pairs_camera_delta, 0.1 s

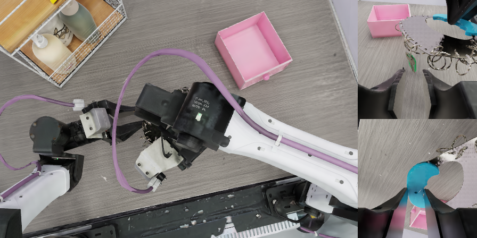R 36 34 589, -10 30 95, -70 -70 15, 28. L -89 -7 630, 95 -32 7, 32 93 -19, 25. Camera 764, 0 -18 -98

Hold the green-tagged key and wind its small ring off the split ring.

R: position x=-12 y=+7 z=-2 rotation rx=-0.9 ry=-0.5 rz=+4.7 grip=-28 | L: position x=-1 y=+2 z=-1 rotation rx=-0.1 ry=-0.6 rz=-3.1 grip=+1
